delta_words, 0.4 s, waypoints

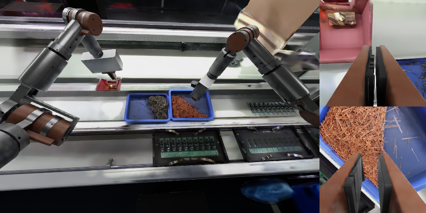R 202 471 363, -13 99 3, 62 6 78, 13. L -216 464 473, 14 98 16, 99 -14 3, 3. Camera 597, 4 84 54, 100 -5 0

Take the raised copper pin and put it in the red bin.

R right 66 down 17 away 32 tipaway 9 ccw 31 tipright 9 open 1 L left 46 down 75 away 21 tipaway 1 ccw 1 tipleft 8 close 3
